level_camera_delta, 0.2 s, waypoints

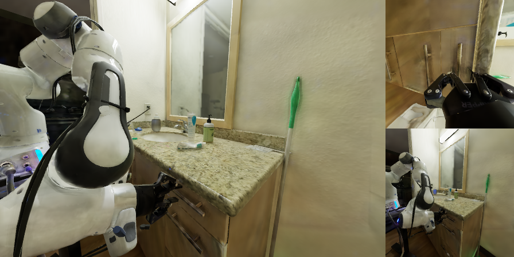R -46 278 383, 60 34 72, 24 -94 25, 42. Camera 202, 0 14 99, 100 -3 0

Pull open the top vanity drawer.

R509508498500502502501
